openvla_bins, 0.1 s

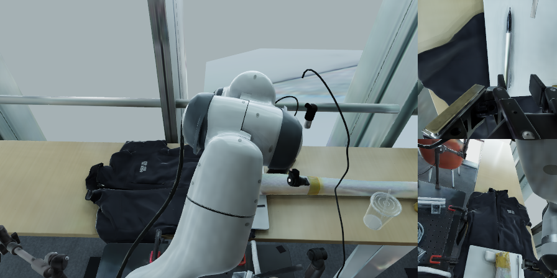R 104 66 1186, -14 71 69, -14 68 -72, 34. Camera 978, 0 -71 -70

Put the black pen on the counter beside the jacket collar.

127 134 134 128 128 128 97
